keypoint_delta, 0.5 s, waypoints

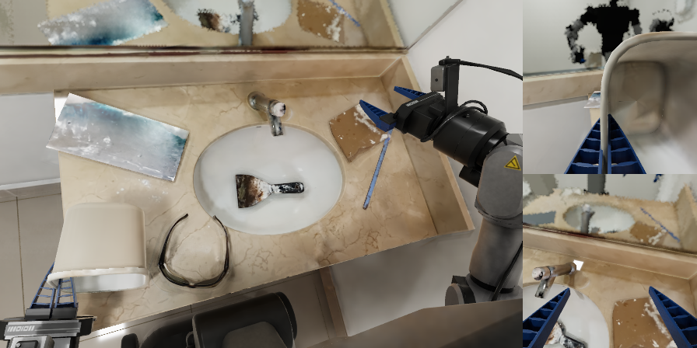R 422 500 367, -38 59 71, 88 -1 48, 101. L -149 598 21, 0 -4 100, 100 4 0, 4. Camera 718, 28 91 31, 96 -29 0

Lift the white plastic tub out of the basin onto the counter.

L506519492476486500486488497
